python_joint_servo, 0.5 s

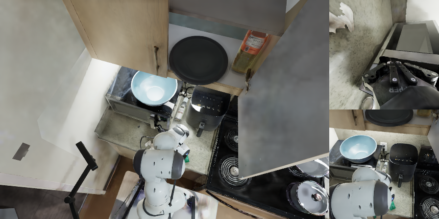R joints 34 14 -29 -150 122 119 -69, 486 186 105, 51 75 -42, 23 35 91, 1. Camera 17 -13 1474, 41 11 -91, 27 -96 0
arm.servo_j([0.589, 0.248, -0.498, -2.614, 2.132, 2.082, -1.208])
arm.gripper.move(0.001)

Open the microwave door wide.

arm.servo_j([0.647, 0.124, -0.475, -2.712, 2.112, 2.209, -1.223])
arm.gripper.move(0.000)
